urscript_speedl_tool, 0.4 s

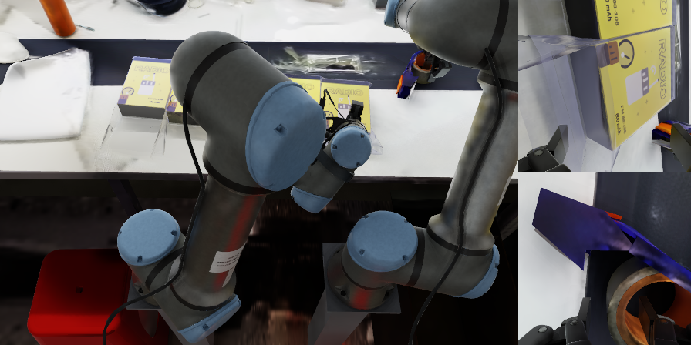R 505 954 938, 0 100 0, -11 0 99, 45. L 234 899 685, 18 71 68, 19 -71 68, 87. Camera 997, 0 85 53, 100 0 0

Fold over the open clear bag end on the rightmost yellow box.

speedl(in_tool([0.000, 0.000, 0.009, 0.00, 0.00, 0.00]), a=5) # right
rq_move(254) # right
speedl(in_tool([0.013, 0.048, 0.030, -0.01, 0.06, -0.06]), a=5) # left
rq_move(0) # left
